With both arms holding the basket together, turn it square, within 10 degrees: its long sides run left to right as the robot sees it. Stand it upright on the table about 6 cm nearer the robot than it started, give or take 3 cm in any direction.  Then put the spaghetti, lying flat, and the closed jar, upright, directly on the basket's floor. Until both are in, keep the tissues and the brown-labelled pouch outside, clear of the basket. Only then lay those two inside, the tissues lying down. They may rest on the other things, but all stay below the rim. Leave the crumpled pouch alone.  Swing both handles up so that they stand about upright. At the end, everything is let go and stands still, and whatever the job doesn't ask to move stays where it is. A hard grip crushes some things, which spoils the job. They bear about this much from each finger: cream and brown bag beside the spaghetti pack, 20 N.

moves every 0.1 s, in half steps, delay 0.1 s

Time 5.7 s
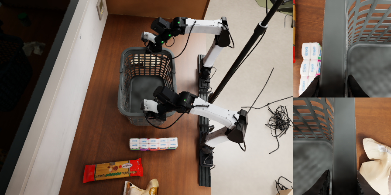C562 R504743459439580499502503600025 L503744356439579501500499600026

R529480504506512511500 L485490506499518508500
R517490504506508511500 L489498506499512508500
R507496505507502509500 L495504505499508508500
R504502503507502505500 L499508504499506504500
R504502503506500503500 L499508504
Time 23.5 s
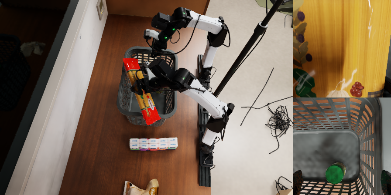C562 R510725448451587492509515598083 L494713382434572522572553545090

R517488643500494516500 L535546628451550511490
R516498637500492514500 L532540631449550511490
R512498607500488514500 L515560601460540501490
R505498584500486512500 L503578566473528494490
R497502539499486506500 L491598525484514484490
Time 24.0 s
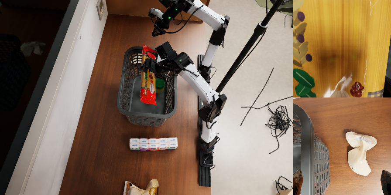C562 R513722481442581496515516598083 L504728411444579525581558499090

R493500511499488504500 L487618506489506475490
R495490495499490506500 L490640497490502467490
R497486494499492506500 L489648495491500465490
R497486496501494506500 L492646497493500463490
R498486498501496506500 L496642497495500462490
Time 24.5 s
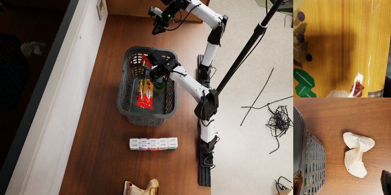C562 R513724484442581492510517598083 L502752413458588522589544492090

R500488500 L498640498497500462490
R500488500 L500642498497500462490
R500490500 L502642498497500462490
R500490500 L502642498497500460490
R500494500 L503620496498500468490
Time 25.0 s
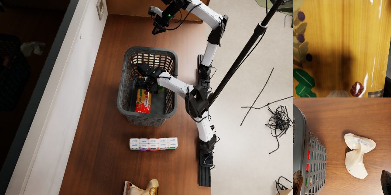C562 R512724484441580491508517598083 L500780413479596519597523491090

R500494500 L505598495499500476490
L506566497502500486490
L508550497501500490490
L509536493499500490490
L511526489499500490490
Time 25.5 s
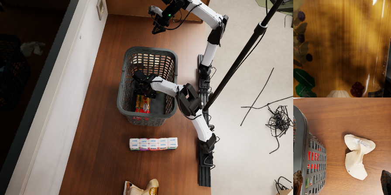C562 R512723484440580491508517598083 L499796414487597519599515491090

L509518491499500490490
L507514491499500492490
L505512491499498492490
L505512491499498492490
L505512491499498494490
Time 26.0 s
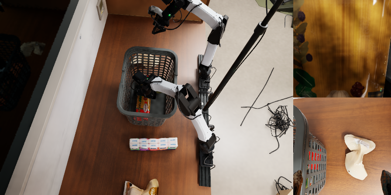C562 R512723484440580491508517598083 L500797414489598519599513491090

L505508493
L506504497
L506504497
L506504497
L504504497
L504502497
L504502497
L504502499
L504502499
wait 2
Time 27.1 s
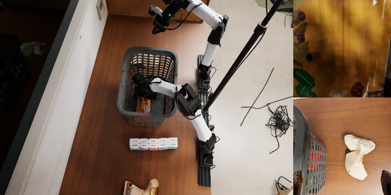C562 R512723484440580491508517598083 L500799413491598518599511491090

hold
hold
L500498502500500500514
L500498502500500500509
L500498502500500500506
hold
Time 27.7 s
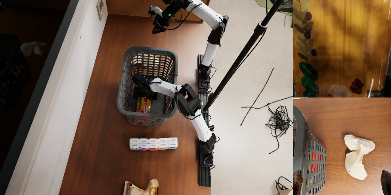C562 R512723484440580491508517598083 L501799413491598519599511491097

L486476504501500504500
L473454508503500506500
L472420504505496507500
L475400497507492509500
L494378471511474511500
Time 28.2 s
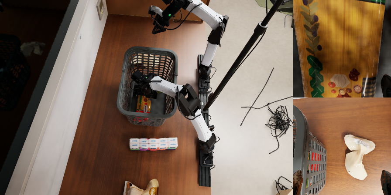C562 R512723484440580491508517598083 L501793412493598518599508491097

L509352448518458512500
L522326435522444513500
L525328428523438509500
L523338430523434509500
L523344430523432507500
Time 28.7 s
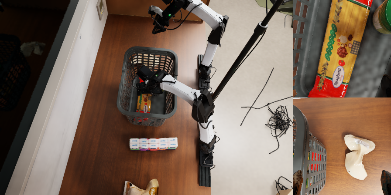C562 R512723484440580491508517598083 L505763402482595526597513519097

L523352418521428507500
L516352409522426511500
L511360386520422511500
L509372368516420512500
L504404350511422511500
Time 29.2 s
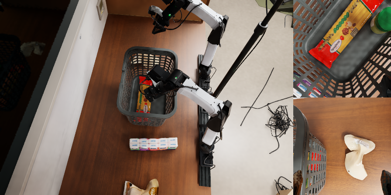C562 R512723484440580491508517598083 L513736384471592527580507560097

L503428340507426509500
L503462328501432504500
L503484326498440500500
L505508326494446497500
L510526331493452493500
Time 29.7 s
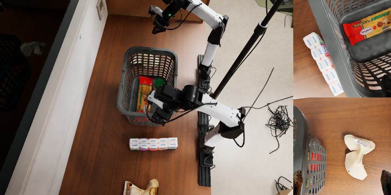C562 R512723484440580491508517598083 L515725349460590514541504591097

L511538337492458489500
L511546341492460487500
L506580376494464483500
L500612407497466480500
L495636480499478478500
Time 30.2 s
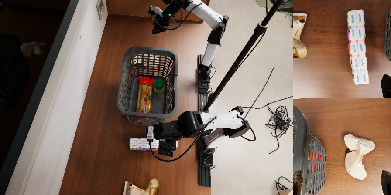C562 R512723484440580491508517598083 L517736317466594500506503600097

L492640533499484480500
L492634574500490482500
L492626588498490484500
L492622576498488486500
L492626560496488486500
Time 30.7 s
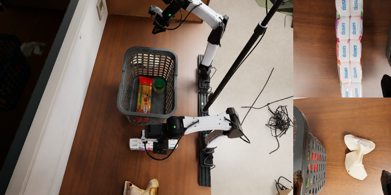C562 R512723484440580491508517598083 L514764329476597503502497600097

L498616531494488489500
L503602510493490491500
L503562494491492493500
L503534490489496495500
L499516490490498497500
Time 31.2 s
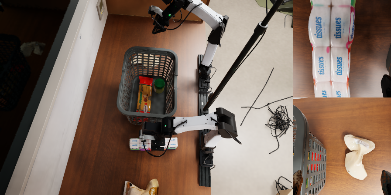C562 R512723484440580491508517598083 L514782336482598504497495600097

L499512492490500499500
L499512492490500499500
L499512490490500499500
L499510490492500499500
L499508494494500499500
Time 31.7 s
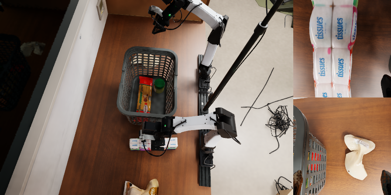C562 R512723484440580491508517598083 L513783336481598502497498600097

L500504498
hold
hold
hold
hold
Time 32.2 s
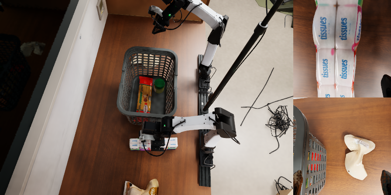C562 R512723484440580491508517598083 L513784335482598499497500600097

L500530500
L500558500502502500500
L506578499
L508578497501504494500
L506548497499504496500
L506520499499506496500
